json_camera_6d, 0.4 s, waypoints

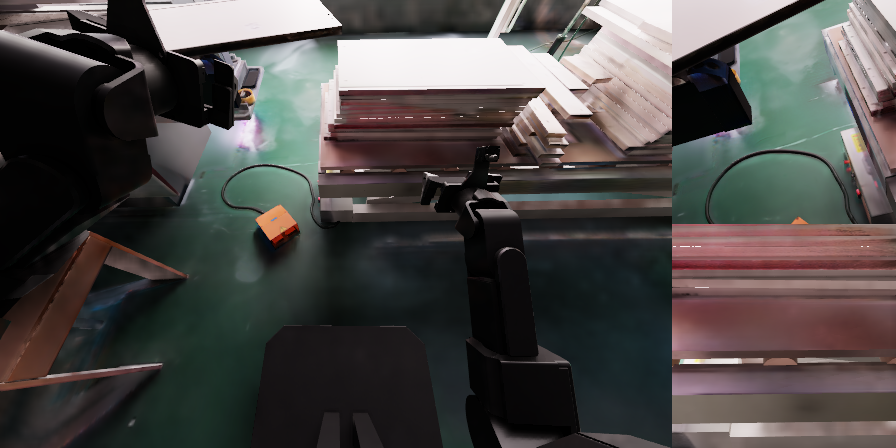R 254 -107 484, -1 -65 76, 100 -1 0, 99. L -189 -203 284, 2 -65 76, 95 25 18, 99. Base. Camera 589, -1 -51 -86
{"right": {"position": [0.254, -0.107, 0.484], "rotation": [-0.010, -0.757, -0.653, 1.000, -0.014, 0.001], "gripper": 0.099}, "left": {"position": [-0.189, -0.203, 0.284], "rotation": [0.305, -0.718, -0.626, 0.952, 0.245, 0.183], "gripper": 0.099}, "base": [0.000, 0.000, 0.000]}

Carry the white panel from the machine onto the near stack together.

{"right": {"position": [0.254, -0.107, 0.484], "rotation": [-0.010, -0.757, -0.653, 1.000, -0.014, 0.001], "gripper": 0.100}, "left": {"position": [-0.189, -0.203, 0.284], "rotation": [0.305, -0.718, -0.626, 0.952, 0.245, 0.183], "gripper": 0.099}, "base": [0.018, 0.004, 0.000]}
